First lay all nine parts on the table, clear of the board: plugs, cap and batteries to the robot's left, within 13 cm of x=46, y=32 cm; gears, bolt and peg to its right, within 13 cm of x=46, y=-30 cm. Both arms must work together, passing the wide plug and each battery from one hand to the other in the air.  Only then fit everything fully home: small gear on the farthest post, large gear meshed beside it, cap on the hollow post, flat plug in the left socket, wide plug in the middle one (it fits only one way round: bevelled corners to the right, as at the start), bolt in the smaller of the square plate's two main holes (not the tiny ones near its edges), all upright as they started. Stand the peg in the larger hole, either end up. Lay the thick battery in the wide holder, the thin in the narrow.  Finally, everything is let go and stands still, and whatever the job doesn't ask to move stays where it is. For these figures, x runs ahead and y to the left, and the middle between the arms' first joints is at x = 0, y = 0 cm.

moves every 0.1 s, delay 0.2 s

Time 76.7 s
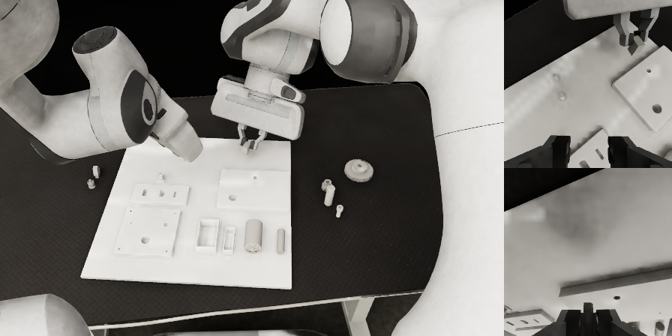C547 R498668420471578445591505459011e547560355 L464655407525595521573496432028e430529320

R480484480497518497490 L520488491507511498500
R480484479497517497490 L510493491505506499500
R481484479498517497490 L501498492503501500500
R481485480498517497490 L496500493
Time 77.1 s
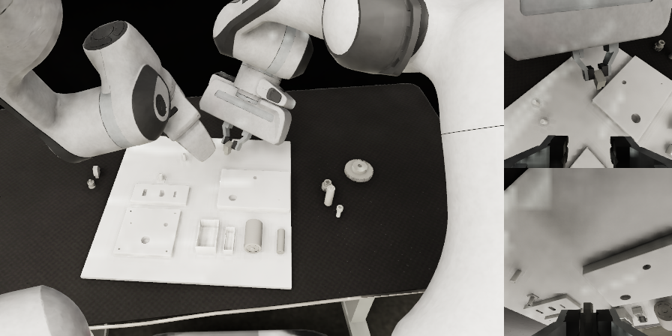C547 R490664417460575447583505444011e546556352 L473651407530593523563499422032e428528319

R486488481498513497490 L496500493
R489488482498511496490 L496500493
R492490484499510496490 L497500494
R493491486499510496490 L498499495
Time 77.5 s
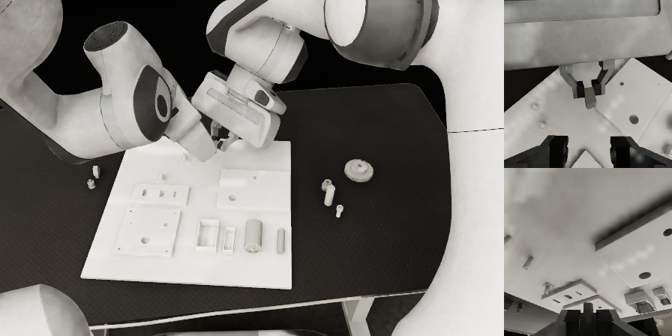C547 R483661414452573451574504433012e546552350 L473651406531592524562499422032e428528319

R494492486499509496490 L499498497
R495492487499508496490 L499497499
R495492487499507497490 L500497500
R495492487500507497490
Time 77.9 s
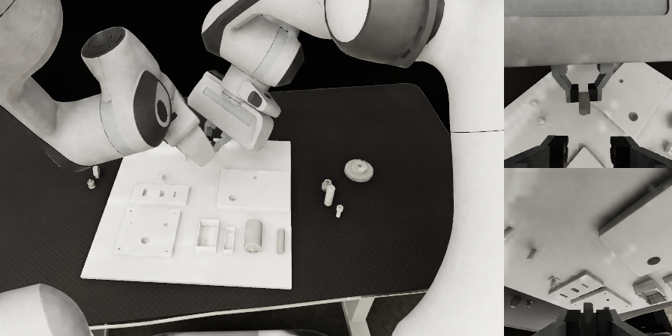C547 R479660412448572454569503427012e545550349 L473651405530592525563500422032e428527318

R496492487500507496490
R499494488500506496490
R501494489500504496490
R503495490500503496490
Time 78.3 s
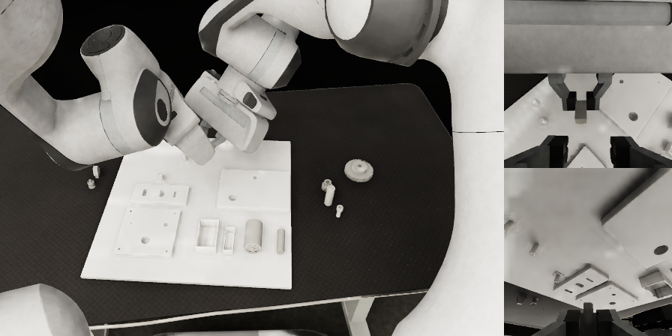C547 R477659411446571456565503424012e545549348 L472650405530592525563501422032e429527317

R503496491500503496490
R503496491500503496490
R503496491500503496490
R503496491500502497490
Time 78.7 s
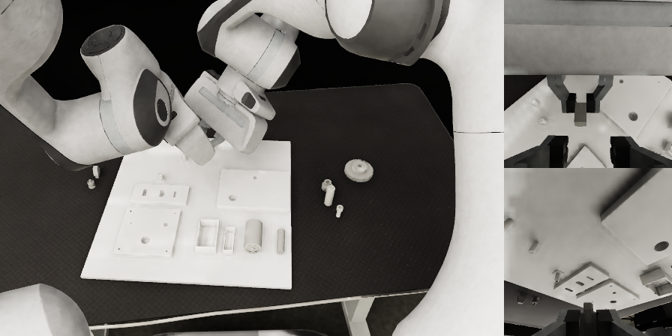C547 R477658411445571456564502423012e545548347 L472650405530592525563501422032e429527317

R503497493
R502498496
R502500499
R501502501
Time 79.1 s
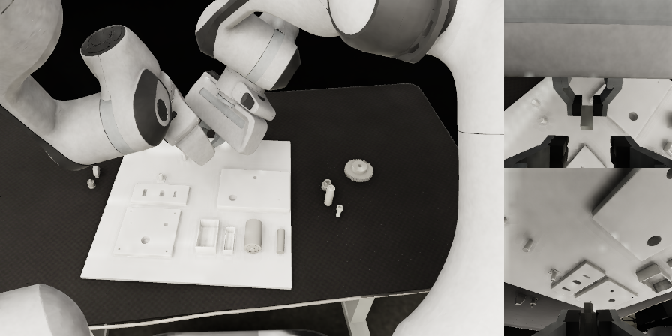C547 R477657408446573457563500422012e545546345 L472650404530592525563501422032e429527317

R501503502
R500503503
R499502502
R498502502
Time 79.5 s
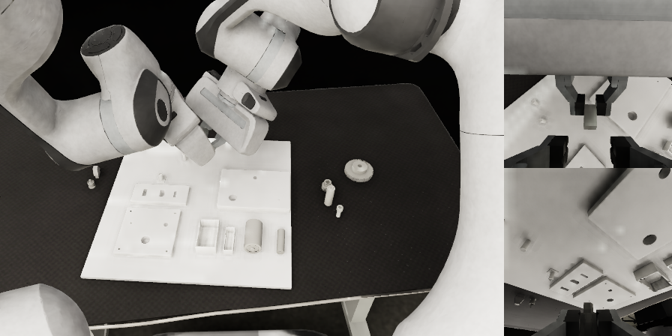C547 R478657408447573457562500422012e545545345 L473650404530592525563501422032e429527317

R498502502
R498502502
R499502502
R499502503
R499502503 L503506504
R499501503 L504510506499501500500
R499501503 L505511506
R499500502 L507513507
L507513508
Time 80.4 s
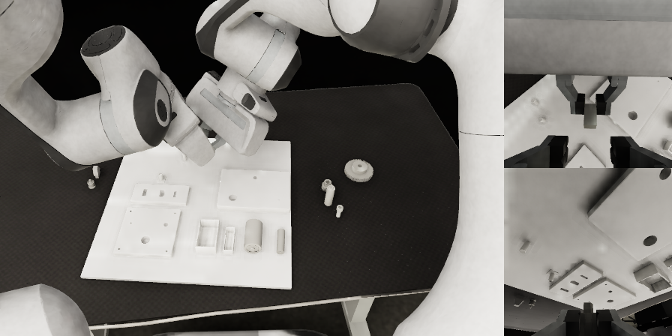C547 R478657408447573457562500422012e545545345 L472651404530592524563500422032e429527318

L507513508
L506513508
L506513508
L506512508
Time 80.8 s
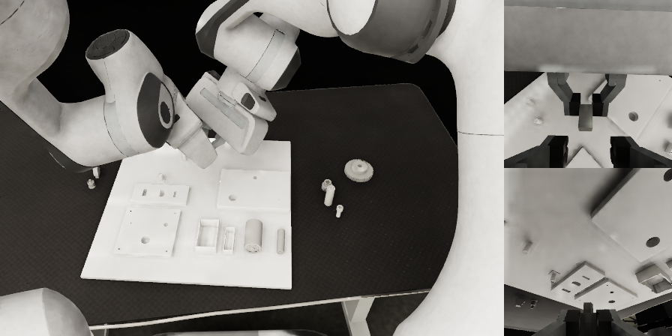C547 R477658409446573458562500422012e545546345 L473653405530593523563499422032e429528320

L505510508
L505509508
L504507508
L504506507
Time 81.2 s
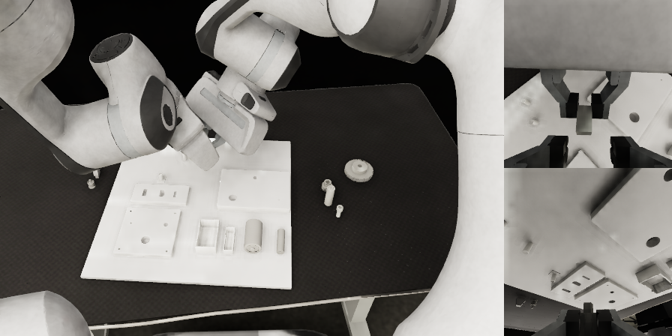C547 R477657409446573458562500422012e545546345 L474656405530593522563498422032e429530322

L503505507
L503505507
L503505507
L503505506
L503505505
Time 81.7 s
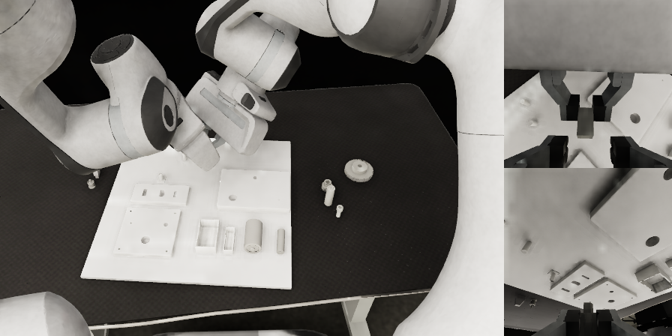C547 R477657409446573457563500422012e545546345 L474656405530593522563498422032e430530323

L503504504
L501502502
hold
hold
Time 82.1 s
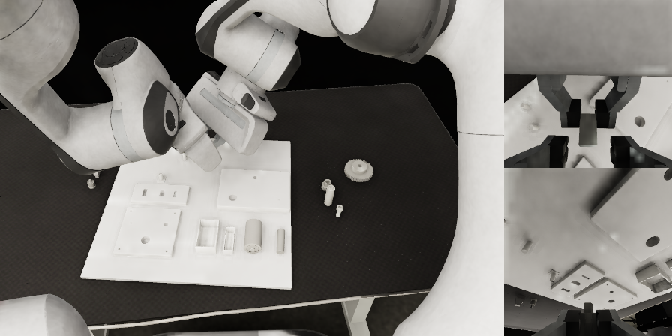C547 R477657409446573457563500422012e545546345 L475658407530592524562500422032e430531324

L499498500
L499498499
L499498499
L499498499
L499498499
L499498499
L499498499
L498497498
L498496498
L498496498
L498496498
L498496498
L498496498
L498496498500500501468
L498496498500500501468
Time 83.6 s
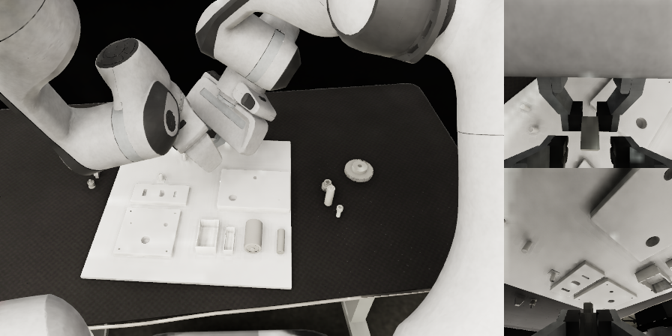C547 R477657409446573457563500422012e545546345 L475658407530592524562500422032e429532325

L499497497499500501483
L499498497499500501489
R501501498 L499499497499500500489
R501502499 L499499497500500500489
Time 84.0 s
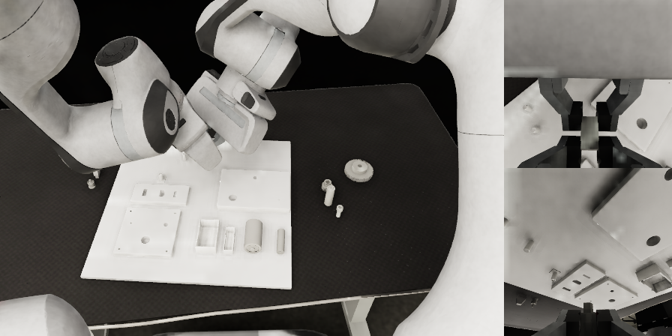C547 R477657409446573457563501422011e545546345 L475657407530592524562500422011e430531324

R501502499500500499518 L499499498
R501502500500500499518 L499500498
R501502500501500499517
R501502500
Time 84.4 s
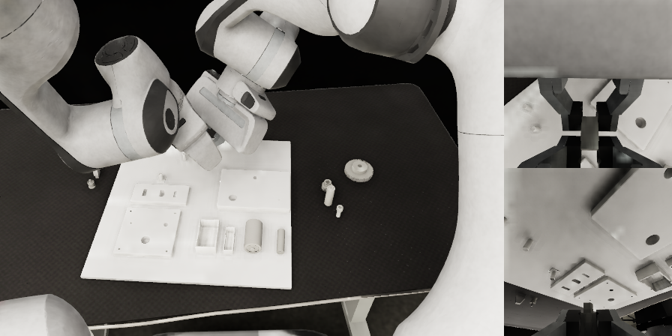C547 R477657409446573457563500422029e545546345 L475657407530592524562500422011e430531324

R501502500 L502501499
R501502500 L502501500
R501502500
hold
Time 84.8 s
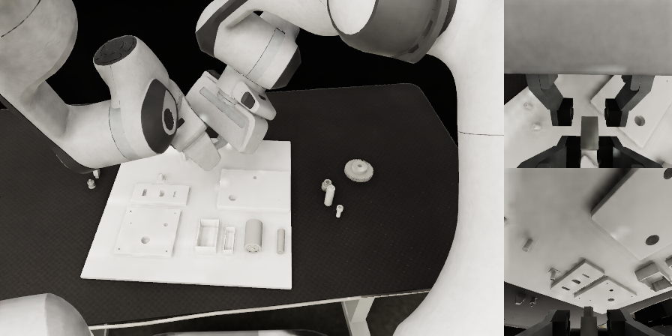C547 R477657409446573457563500422028e545546345 L475656407530592524562500422012e430531323

R507493505
R512484509
R517477513 L486505501
R520470516 L471508501501500498490
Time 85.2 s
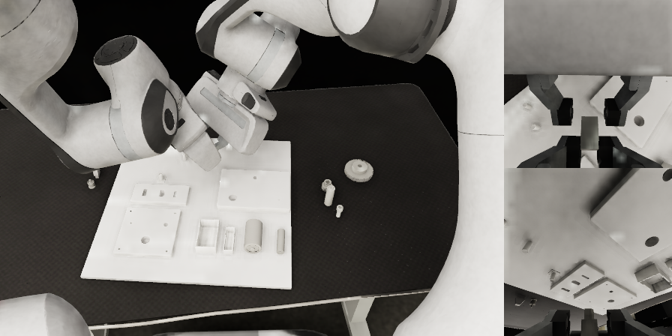C547 R478657409447573457563500422028e545546345 L475656407530592524562500422012e429531323

R516473512 L470509501
R513484502500495500500 L464512501502501497490
R511497491500490499500 L463515502502502497490
R510506483501487498500 L462517502503502496490
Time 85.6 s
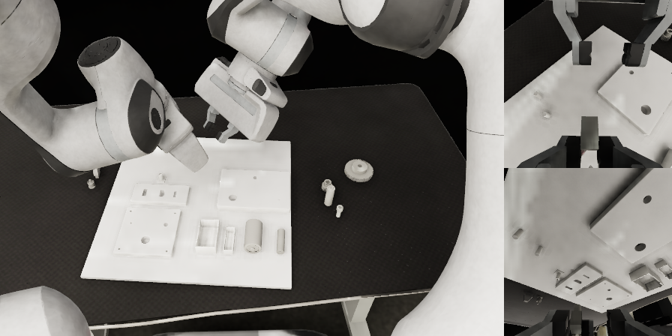C547 R483651413447574459562502422028e547543344 L467657406530592524563500422012e425531322

R511510478502485498507 L460519504503502495490
R511512475503484498507 L459519504503502494490
R511511474503484498506 L460519505504502494490
R512510474504484497506 L460519505504502494490
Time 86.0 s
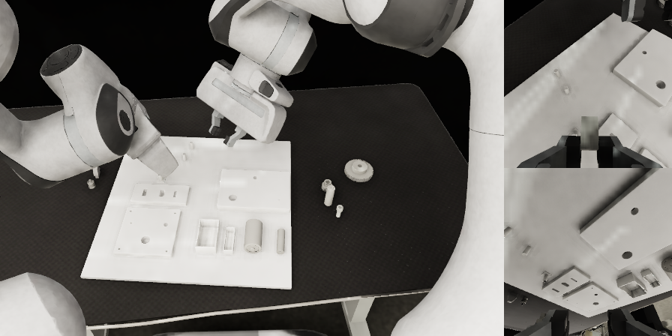C547 R486653409453576455571502430031e548543343 L454659405531592525562501422012e416532321

R513508474504484497506 L460519505504502494490
R513508475505484497500 L461518506504502494490
R514508475506484497505 L461518507504502494490
R514509475506484497505 L461518509504502494490
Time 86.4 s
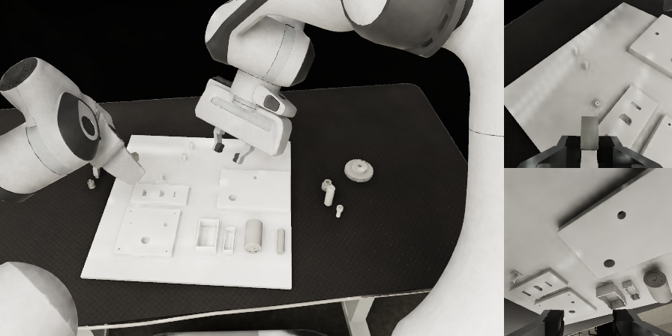C547 R490658402462578450582502442037e547542343 L439663405534590527562500421012e404536319

R514509475506484497500 L461517510504503494490
R514509476506484497506 L460517511503503493490
R515509476506484497506 L459518511503503493490
R515509476506484497505 L458518512503503493490
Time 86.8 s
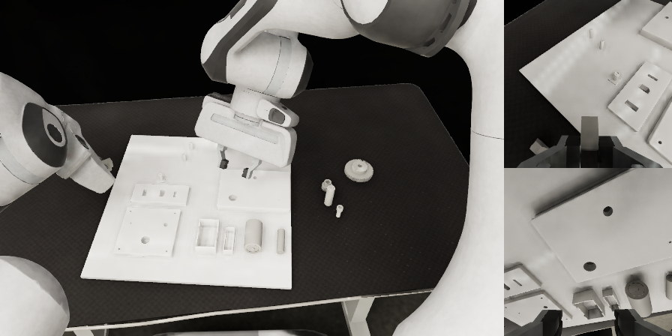C547 R493662395473581448590503457041e546540341 L426666404536589529561501421012e394540315

R515509476505484497506 L458518512504502493490
R515509477505485497506 L458519511504502493490
R514508479505486497500 L461518511504502493490
R511505484505489498500 L472516511503503494490
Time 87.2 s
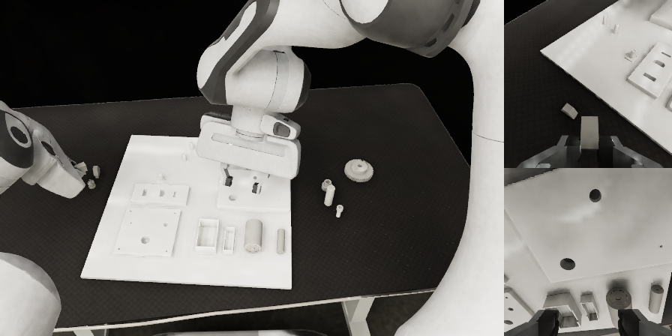C547 R498667388484584449597502474048e545539339 L410670404539587531561501420012e384546310

R511504484504489498505 L478518511503503494490
R511503485504490498505 L484518511502502495490
R511503486504490498500 L486519511502502496490
R510503488504491498500 L487519510502502496490
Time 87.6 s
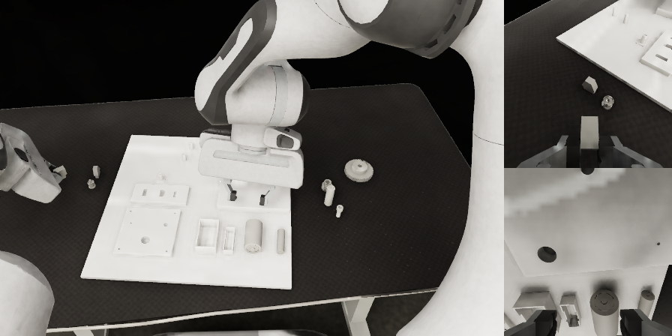C547 R500670383491586450599502484049e544538338 L401672404541585532560501420012e378550307

R508502490504492498500 L488520508502502497490
R506500493503495499500 L490518507501502497490
R504498496502497499500 L494519506501502497490
R504496498 L496520506501502498490
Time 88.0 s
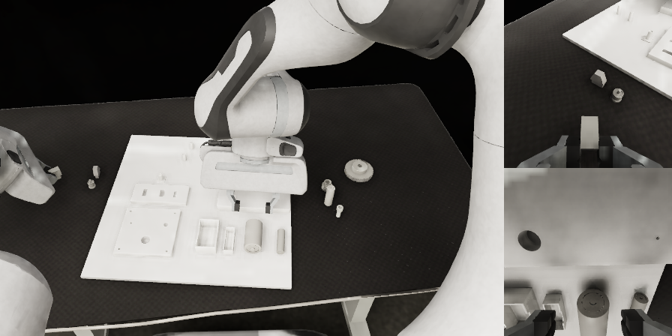C547 R502672380496587452600501493050e544537336 L398674405543584533560501420012e375553306

R504496500 L497520506
R503496501 L498521506
R503496500 L498522506
R502497500 L498520507
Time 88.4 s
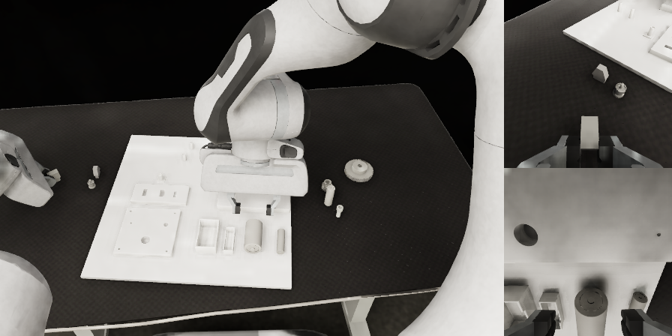C547 R503672379497588452600501494050e543536336 L397676405544584533560500420012e374555306

R501497499 L499518507
L499516508
L499515508
L498514508
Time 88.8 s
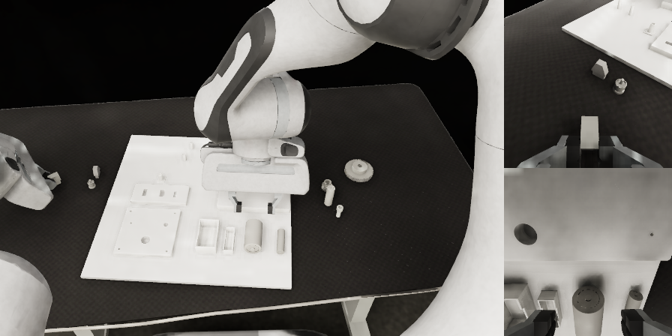C547 R503671379497588453600500495050e543536335 L397677404544583533560500420012e373556306

L498514508
L499513507
L501511506
L501506504
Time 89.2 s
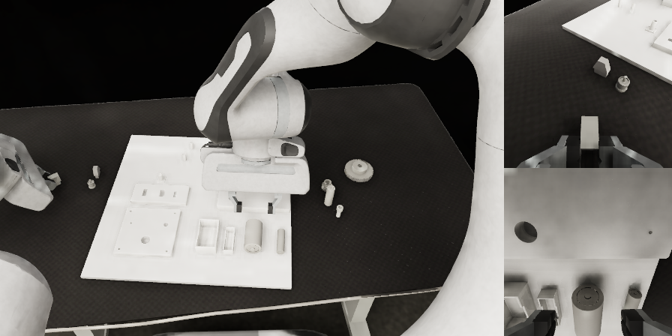C547 R503671379498588453600500495050e543535335 L396679405544583533559500419012e373558307

L500501503
R500500500 L500500500
hold
hold
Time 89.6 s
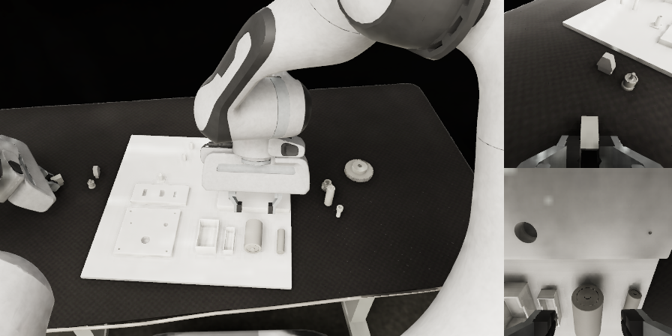C547 R503671379498588453600500495050e543535335 L397681407545583533559500419012e372560308

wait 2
R500506497 L500499499500500500518
R499513494 L500497499500500500518
R499516492 L500495499500500500517
R498518492 L500493499
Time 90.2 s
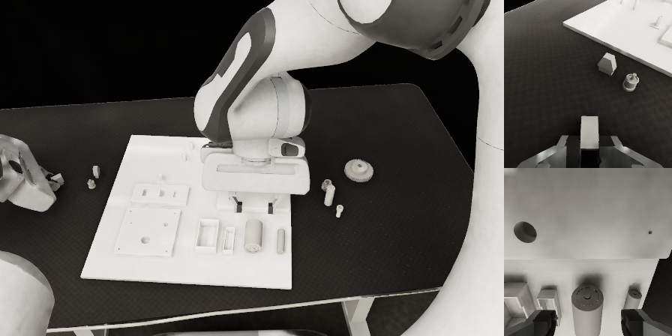C547 R504671378498588453600500495050e543535335 L397681407545583533559500419021e372561308

R497517493 L500485499
R496515495 L500478499
R496512496 L500475499
R496509498 L499472498
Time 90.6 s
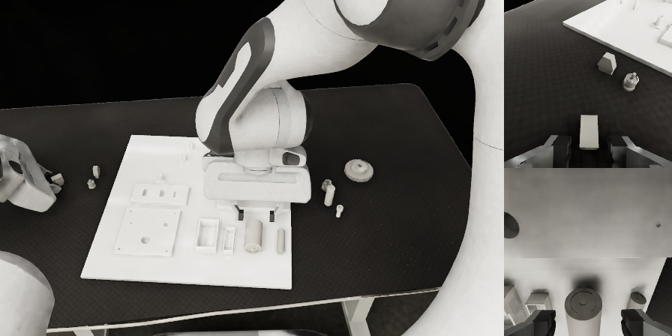C547 R504675376498588453600500495050e543536335 L397681407545583533559500419027e372561308

R496508498 L498472495
R496507499 L497473492
R496506499 L498474490
R496506499 L499474489497499500500
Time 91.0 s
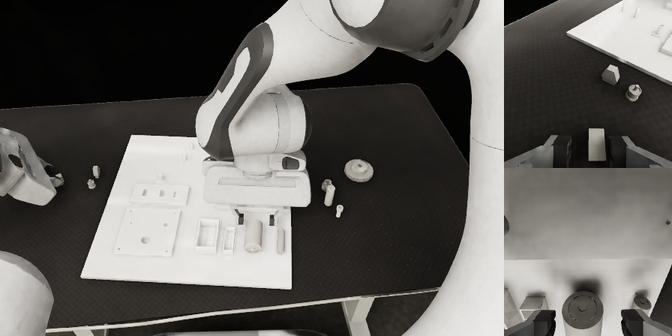C547 R504676375498588453600499495050e542537336 L397678409545582535558502419027e372560308

R496506499 L501476488496499500500
R496507498 L502479487496499500500
R496508498 L502482487496499500500
R496507498 L503484486496499499500
